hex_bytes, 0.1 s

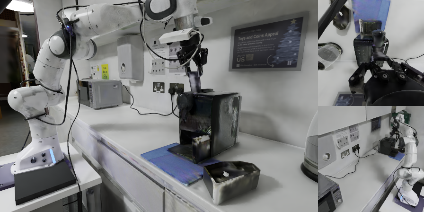R 143 6 723, 22 95 21, -67 -1 75, 51. Camera 327, 0 19 98, 100 0 0

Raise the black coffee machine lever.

800800800804803807E00
